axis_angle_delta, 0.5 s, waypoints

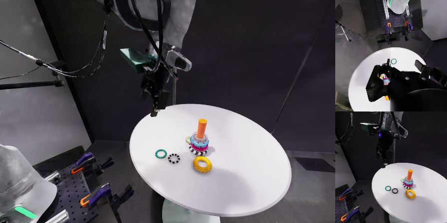R 410 -158 314, -22 24 -95, 23 96 19, 88. Camera 196 -489 514, 60 64 -48, 73 -69 -1

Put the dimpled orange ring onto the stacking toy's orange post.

position: 5.3 -8.5 -6.5; rotation: 0.26 0.20 -0.95 38.9
